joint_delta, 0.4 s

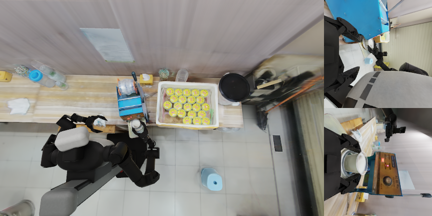R joints 59 -29 -12 -107 -34 -44 40, 233 -269 210, 81 59 -1, 59 -81 0, 77. L joints -5 40 -20 -140 22 35 -73, 205 -30 314, -34 -89 -31, -93 36 0, 92. Camera 90 -529 1456, 22 0 -98, -5 -100 -1

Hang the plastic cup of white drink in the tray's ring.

R511494494487519531477497 L500500500500500500500499
